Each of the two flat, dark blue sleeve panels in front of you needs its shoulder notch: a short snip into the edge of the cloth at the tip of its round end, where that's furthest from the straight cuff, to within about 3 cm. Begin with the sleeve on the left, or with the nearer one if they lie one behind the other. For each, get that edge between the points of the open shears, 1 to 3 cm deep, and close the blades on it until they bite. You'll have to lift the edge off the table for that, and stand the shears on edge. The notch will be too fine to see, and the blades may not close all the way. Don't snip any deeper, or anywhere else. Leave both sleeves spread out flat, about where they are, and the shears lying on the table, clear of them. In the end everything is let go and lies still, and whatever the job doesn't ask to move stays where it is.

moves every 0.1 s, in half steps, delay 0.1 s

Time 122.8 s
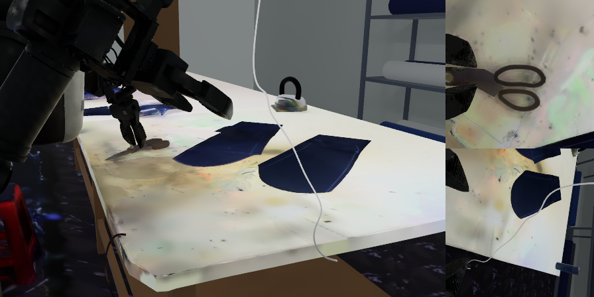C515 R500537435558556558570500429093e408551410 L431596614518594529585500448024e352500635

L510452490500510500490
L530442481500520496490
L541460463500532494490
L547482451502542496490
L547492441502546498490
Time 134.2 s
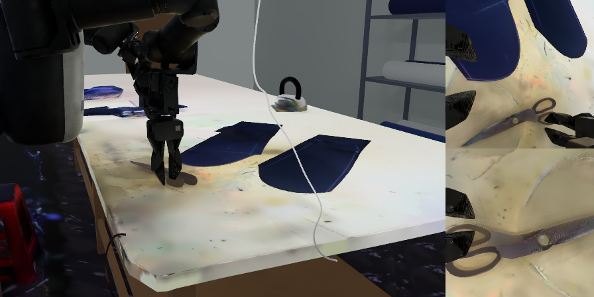C515 R465599527500600500586500551017e490486473 L461571590545580461419517443042e353497636

hold
R502502500
hold
R500504500
R500504500
R500506500
R500506500e502514496
R500506500e502516496
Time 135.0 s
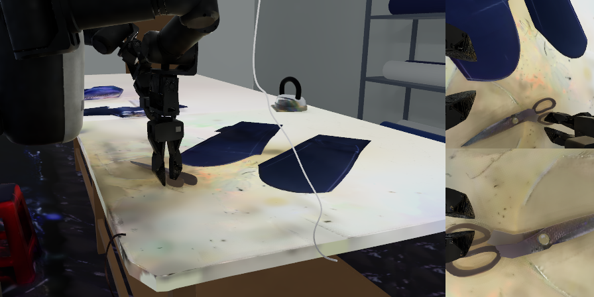C515 R466599527501600500586499551017e490486473 L461571590545580461419517443042e353497636

R500500500
hold
hold
hold
hold
R498500500500500500483 L500500500500500500482
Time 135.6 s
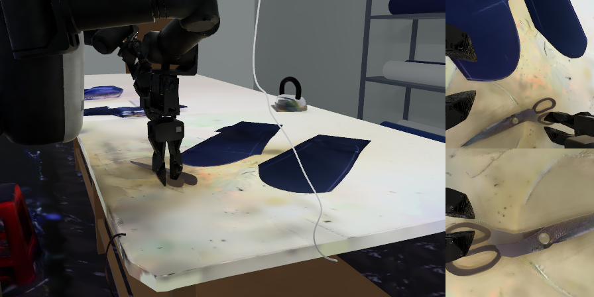C515 R466599527501600500586499550017e491488472 L461571590545580461419517443042e353497636

R498500500500500500483 L500500500500500500482
R498500500500500500490 L500500500500500500486
R498500500500500500491 L500500500500500500495
R498500500500500500491
R498500500500500500491
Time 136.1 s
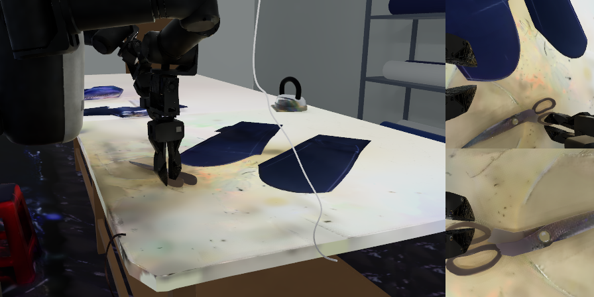C515 R466599527501600500586499550010e491488472 L461571590545580461419517443026e353497636

hold
R498486500
R500474500
R502450500500506506492
R500434500498512514492
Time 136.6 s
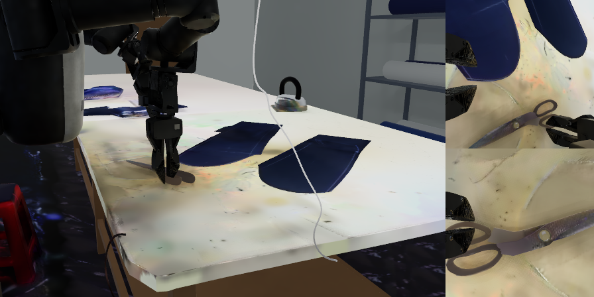C515 R465596526499600499587502550010e491486472 L461571590545580461419517443026e353497636

R496444498496522522492
R492458496495530530492
R490472492493532534492
R486480494493532534492e503496474
R482470492493532534492e501492474
